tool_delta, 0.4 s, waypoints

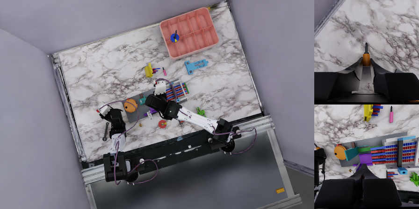R -6 1320 95, -27 83 49, 96 18 23, 0. L -305 1435 45, -64 52 57, 66 0 75, 21. Camera 1462, 0 100 5, 100 0 0

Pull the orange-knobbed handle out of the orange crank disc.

R501499500499501500500 L496500501501500499479
